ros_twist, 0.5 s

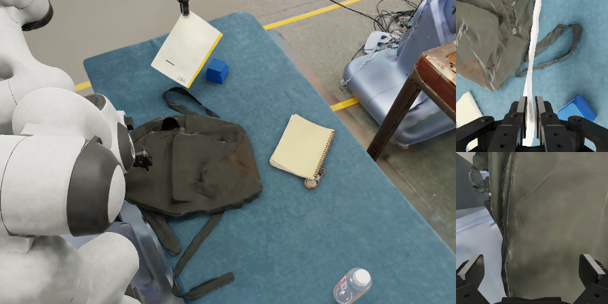R 170 99 100, 6 6 -100, 94 -35 4, 85. L 511 446 293, -15 -52 -84, 2 85 -53, 8. Camera 172 -516 1048, 25 48 -84, 89 -45 0

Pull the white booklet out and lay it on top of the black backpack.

right_twist: {linear: {x: -0.001, y: 0.000, z: 0.001}, angular: {x: 0.00, y: 0.00, z: 0.00}}
right_gripper: {position: 0.085}
left_twist: {linear: {x: 0.000, y: 0.000, z: 0.000}, angular: {x: 0.00, y: 0.00, z: 0.00}}
left_gripper: {position: 0.000}
